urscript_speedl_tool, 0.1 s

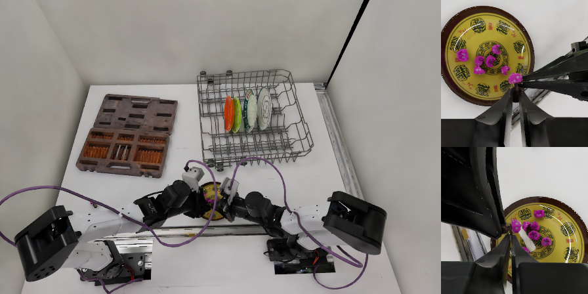R -5 908 324, -87 30 38, 43 10 90, 2. L -31 898 318, 65 61 46, 76 -49 -43, 10. Camera 984, 2 85 53, 100 -2 0

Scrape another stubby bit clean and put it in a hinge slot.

speedl(in_tool([0.014, -0.058, 0.023, 0.13, 0.05, 0.00]), a=5) # right
rq_move(255) # right
speedl(in_tool([-0.027, -0.022, -0.031, 0.00, 0.00, 0.00]), a=5) # left
rq_move(255) # left
